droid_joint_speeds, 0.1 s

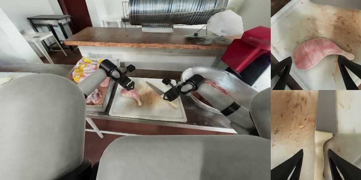R joints -10 46 -21 -124 32 70 -13, 496 -160 54, 35 29 -89, 63 -78 -1, 49. L joints -24 40 -27 -118 25 69 -25, 550 109 124, 37 -38 -84, -74 -68 -2, 89. Torso joints 709. Base. Camera 64 61 575, 69 0 -72, 0 -100 -1

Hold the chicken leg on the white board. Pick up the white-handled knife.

[0.00, 0.00, 0.00, 0.00, 0.00, 0.00, 0.00, 0.45, -0.50, 0.15, -0.58, 0.44, -0.43, -0.60, -0.85, 0.01, 0.000, 0.000, 0.000, 0.00]
